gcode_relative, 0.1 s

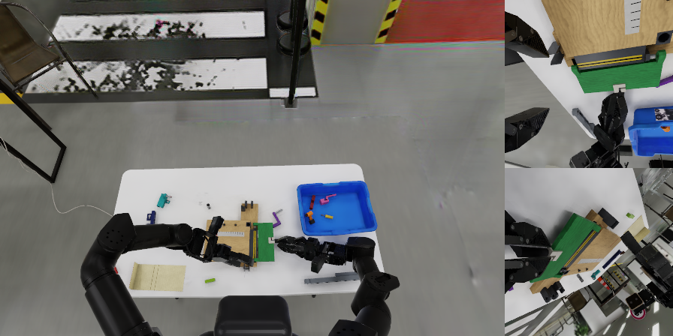R 417 -118 44, 28 91 -30, 71 2 70, 15. L 317 24 103, -15 -72 -68, -11 -67 73, 76. Camera 55 -30 1339, 49 2 -87, 1 -100 -2

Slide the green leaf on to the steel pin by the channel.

T1 G91 G1 X-1.2 Y-0.1 Z-0.9 A0.0 B0.2 C-0.1 S0.0
T2 G91 G1 X0.0 Y0.0 Z0.0 A0.0 B0.0 C0.0 S76.2
